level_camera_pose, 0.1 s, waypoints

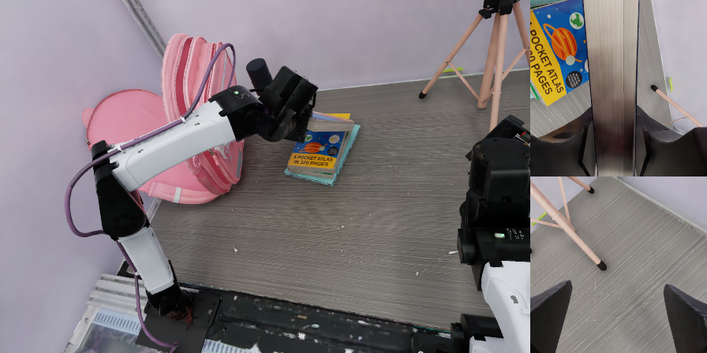R 274 511 345, 73 23 65, 57 33 -76, 86. L -80 494 551, 0 62 78, 45 -70 55, 25. Camera 702, -26 74 62, 94 33 0
R569628336573523565557533424086 L480624388500562578545430555025

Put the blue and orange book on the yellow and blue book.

L482620392500554584538422550000
